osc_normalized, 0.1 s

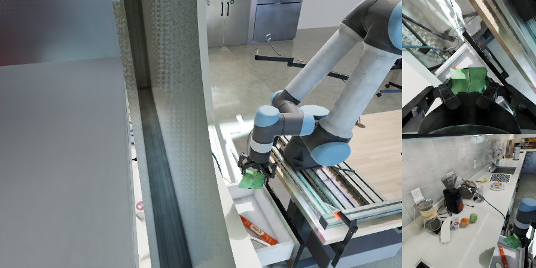R 253 86 32, 2 -2 -100, -77 64 -3, 78. Camera 631 762 774, -19 -79 -58, -97 24 0

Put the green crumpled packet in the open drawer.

[0.008, -0.001, -0.026, 0.000, 0.000, 0.000, -0.84]
